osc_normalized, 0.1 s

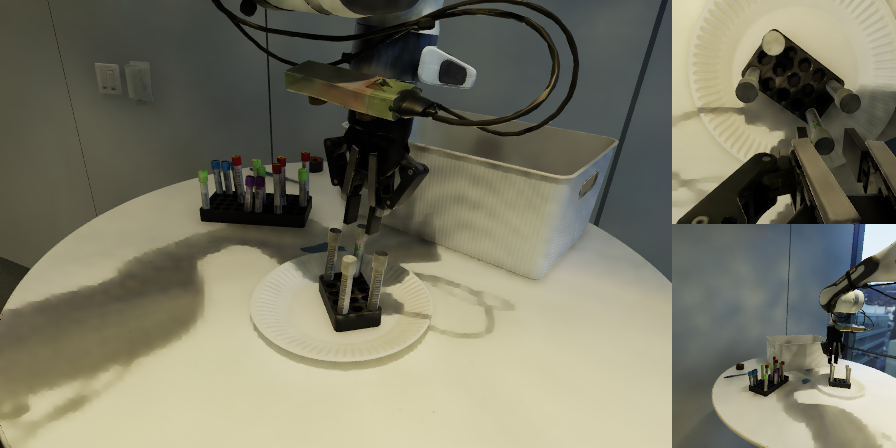R 427 -193 107, -8 9 -99, 30 95 7, 30. Camera -57 -355 346, 83 34 -44, 39 -92 3

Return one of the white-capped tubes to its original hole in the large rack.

[-0.002, 0.001, -0.020, 0.000, 0.000, 0.000, 0.31]
